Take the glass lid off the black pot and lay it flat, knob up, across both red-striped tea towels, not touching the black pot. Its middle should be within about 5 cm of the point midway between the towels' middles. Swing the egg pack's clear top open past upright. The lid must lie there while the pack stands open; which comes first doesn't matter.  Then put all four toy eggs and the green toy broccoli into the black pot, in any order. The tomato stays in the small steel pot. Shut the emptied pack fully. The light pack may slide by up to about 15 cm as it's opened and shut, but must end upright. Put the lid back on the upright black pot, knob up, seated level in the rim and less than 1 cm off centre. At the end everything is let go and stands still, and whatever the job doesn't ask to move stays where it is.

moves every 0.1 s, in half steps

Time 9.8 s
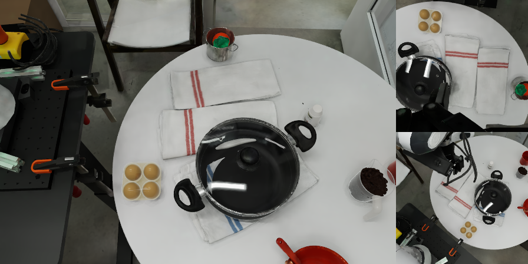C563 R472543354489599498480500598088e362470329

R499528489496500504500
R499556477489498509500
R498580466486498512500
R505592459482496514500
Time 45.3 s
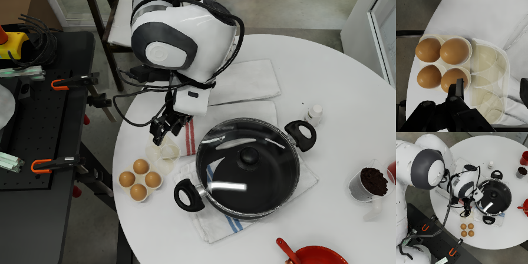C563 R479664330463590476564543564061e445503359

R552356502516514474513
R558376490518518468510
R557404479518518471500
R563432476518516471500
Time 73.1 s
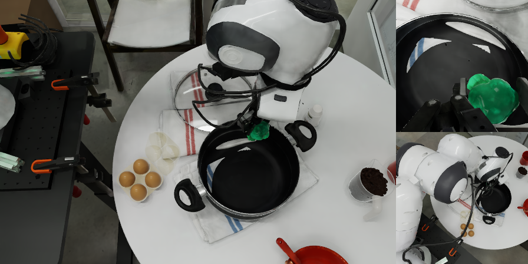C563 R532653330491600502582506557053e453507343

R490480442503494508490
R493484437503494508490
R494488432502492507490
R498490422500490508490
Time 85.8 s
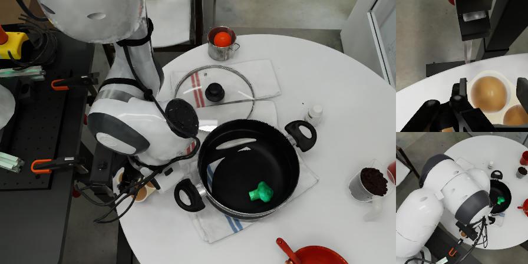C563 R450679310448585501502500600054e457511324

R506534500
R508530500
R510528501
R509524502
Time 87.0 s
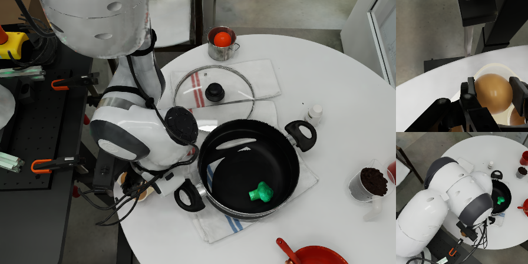C563 R451683310450586502504500600039e458515323

R497498503500498500461
hold
hold
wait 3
R497498497
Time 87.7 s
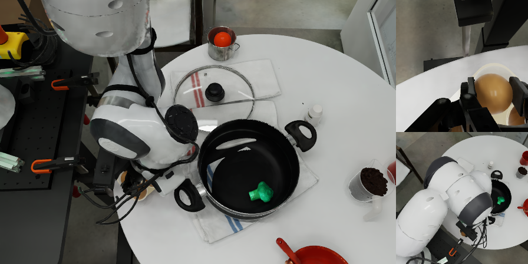C563 R451683311450586502503500600039e459515323

R497498497
R497498497
R497498497
R494486497
R490474499
R490454499
R491436498
R500394494
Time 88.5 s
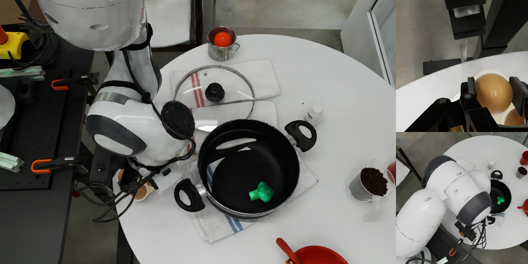C563 R449682311450586502503499600039e458513324

R504358493
R528338493500500494490
R552332496501500490490
R568358497501500487490
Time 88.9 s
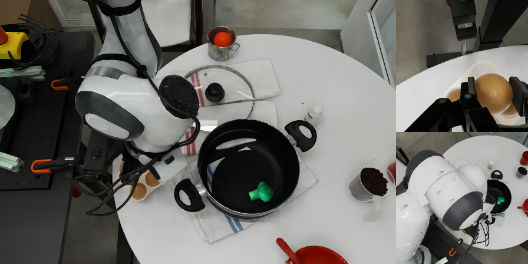C563 R456663311454589502504500600039e448497326

R573386497501500487490
R571412494501500487490
R573438491499500489490
R580456492499500489490
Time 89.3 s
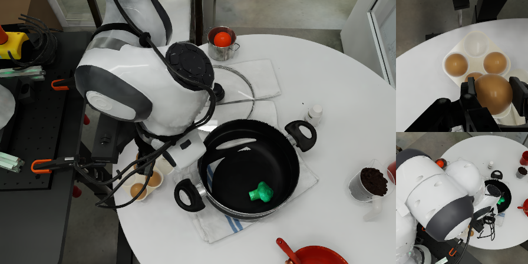C563 R469652312463593502504499600039e440489326

R590466493499500489490
R566476496500500494490
R571482497501500493490
R576488499501502493490
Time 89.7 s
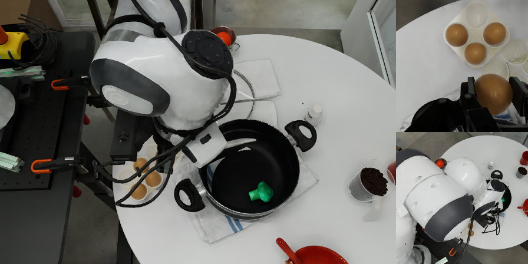C563 R478650311469595502503499600039e439488326

R591492499501502490490
R571496497501502493490
R575500495501502493490
R583504495501502490490
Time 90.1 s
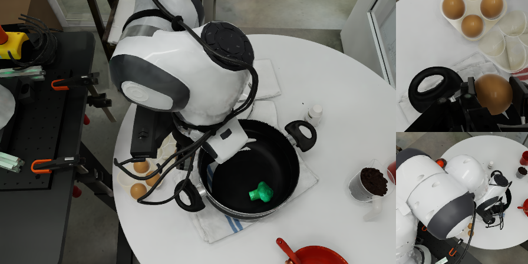C563 R490649312475597502503499600039e441490327

R599504493501500487490
R578504492501500490490
R576522491501502490490
R576540491501502490490
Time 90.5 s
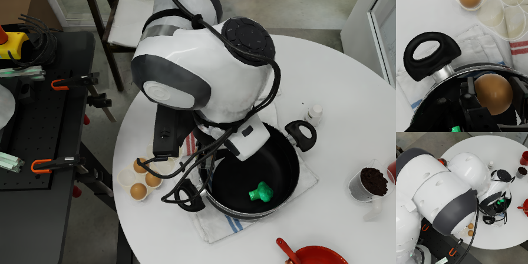C563 R501649313481598502503499600039e444493327

R582552491502502489490
R566574490501500493490
R549590488
R533602487
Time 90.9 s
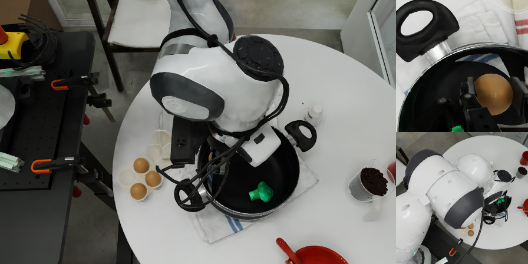C563 R508657313485599502503499600039e450499326

R525602488
R522592488
R522578488
R522562488
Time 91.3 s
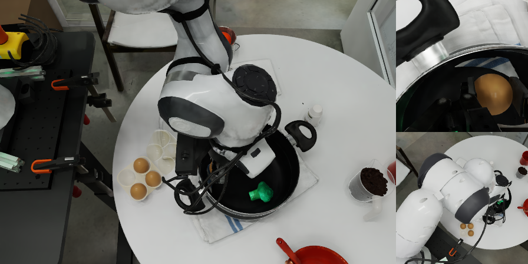C563 R508671313484599501503499600039e457511325

R522548490
R519534491
R519528491
R517522491
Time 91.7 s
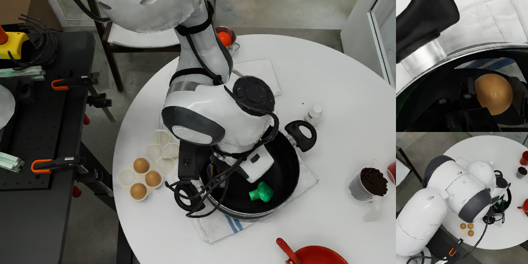C563 R509678313484599501503499600039e459516325

R517522491
R515520489
R514516491
R514514491
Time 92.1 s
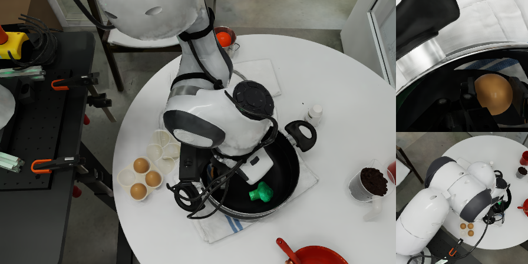C563 R509681313484599501503499600039e460519325

R514512491
R514508491503500497516
R514504491503500497516
R512500490503500497516
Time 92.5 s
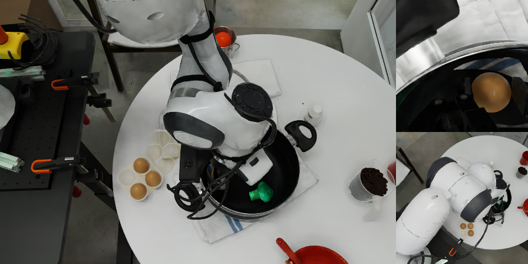C563 R510682313485599501503499600049e461520324

R511498491504500498510
R511498491
R508498491
R505500494
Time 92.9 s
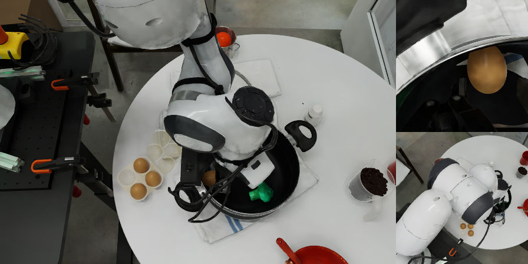C563 R511681312486599502504498600055e461520323

hold
hold
R499500504
hold
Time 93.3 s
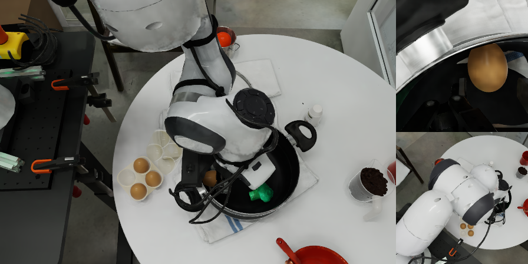C563 R511682312487599503503497600055e461520322

hold
hold
hold
hold
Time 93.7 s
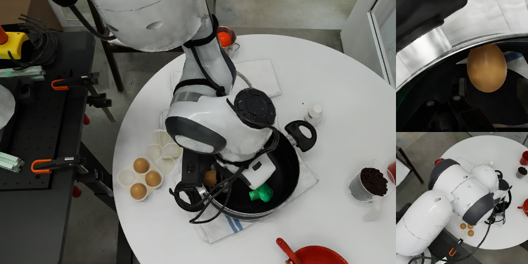C563 R511682312486599503503497600055e460520322

hold
hold
R499454499
R499408499
R494366497
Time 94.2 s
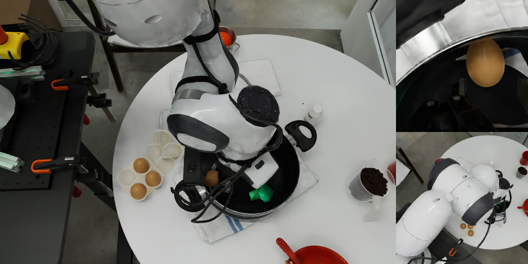C563 R513678312486599504503497600055e459517322

R483334498
R439342490496500507500
R397362485496500513500
R373410479495498514500
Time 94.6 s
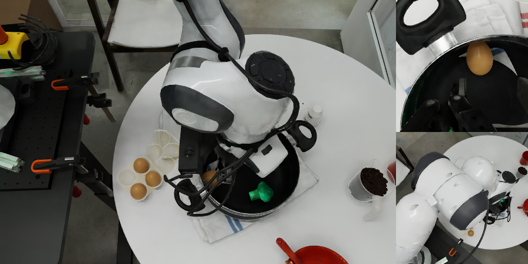C563 R509658311483598504504497600055e451502324

R366450478495498514500
R369478478495498514500
R404488483496498510500
R414496484498498509500
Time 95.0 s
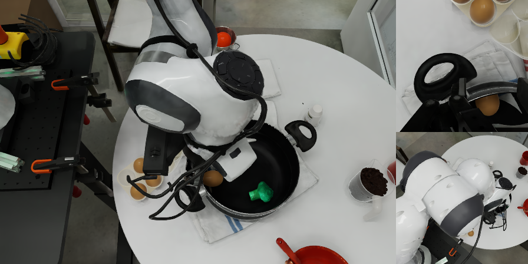C563 R492656308475597503505498600055e446495323

R416500483497496506500
R406506479498496509500
R428502481496496504500
R433512479
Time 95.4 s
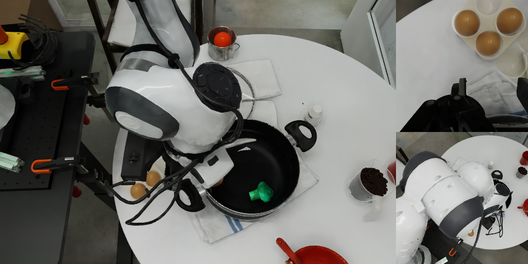C563 R481658306469595503505499600055e446495323

R434524480497496500500
R428534478
R442532480
R454538479
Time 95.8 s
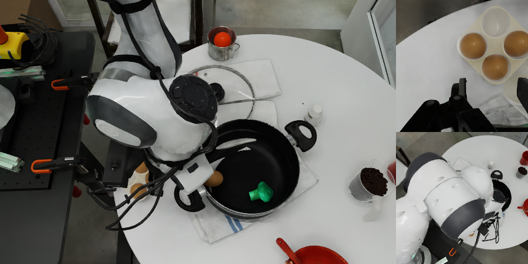C563 R472661305467595503504499600055e446496322

R464538483
R471538487
R475534488
R481530491
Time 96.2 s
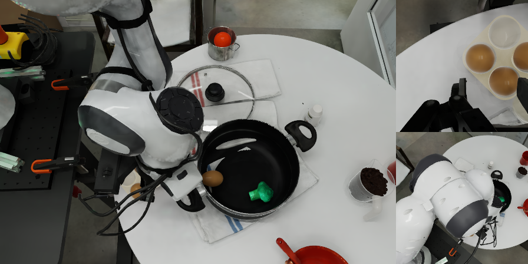C563 R467667303467594502504499600055e449499320

R484524494
R487522494
R487520496
R487518496
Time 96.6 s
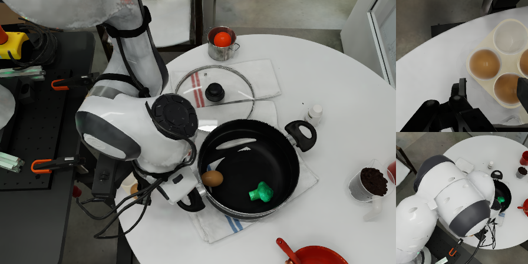C563 R465670302467594501504500600055e450502320

R489518498500498497500
R491514498
R496510499
R501506499500498494500
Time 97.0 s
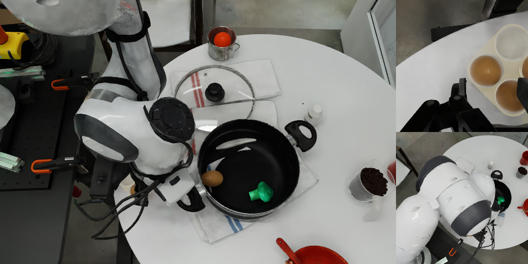C563 R463671302466594502504500600055e451503319

R504504498500498494500
R504504498500498494500
hold
hold
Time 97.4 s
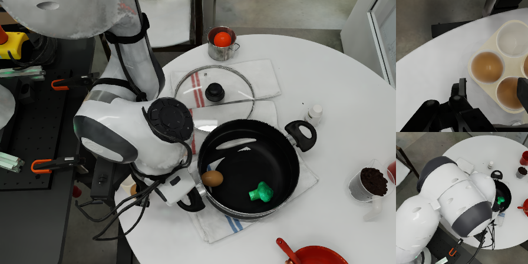C563 R464672301468595501503500600055e451503319

hold
hold
hold
hold
